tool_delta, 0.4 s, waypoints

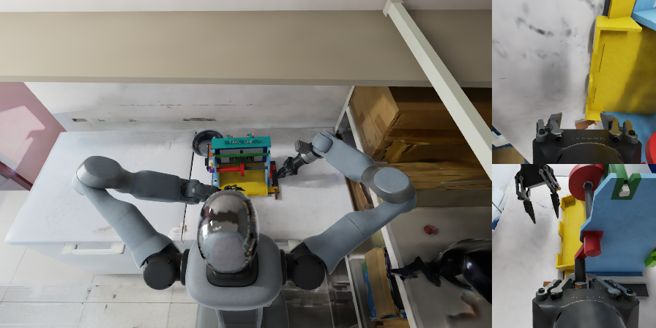R 147 1060 649, -57 82 -3, -5 0 100, 18. L -18 1106 556, 70 67 25, -5 -31 95, 65. Camera 1177, -1 83 56, 100 1 0

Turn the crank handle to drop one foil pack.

R518466474500500500482 L500500500500500500501
